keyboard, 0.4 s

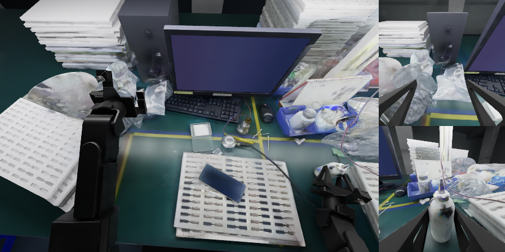R 497 541 125, 37 -4 93, 93 0 -37, 46. L -201 368 336, 3 33 94, 100 0 -3, 99. Base. Camera 606, 0 87 50, 100 1 0

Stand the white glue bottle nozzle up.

R> a3 f6 w4 x46
